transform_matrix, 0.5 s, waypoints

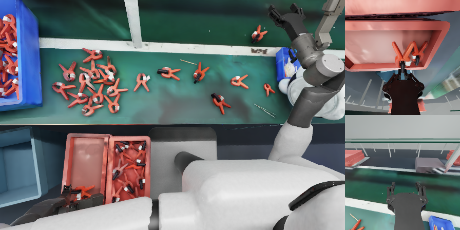R 570 -232 226, 95 14 -27, 14 -99 0, 72. L -75 555 -102, 2 25 -97, -100 6 -1, 11. Camera 150 195 718, 13 -10 -99, -2 -99 10
right matrix: 0.264 0.141 0.954 0.570 0.037 -0.990 0.136 -0.232 0.964 -0.001 -0.266 0.226; gripper: 0.072
left matrix: -0.059 -0.998 0.024 -0.075 -0.965 0.063 0.255 0.555 -0.256 -0.008 -0.967 -0.102; gripper: 0.011

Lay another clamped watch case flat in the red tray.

left matrix: -0.042 -0.999 0.014 -0.082 -0.942 0.045 0.333 0.557 -0.333 0.001 -0.943 -0.110; gripper: 0.000
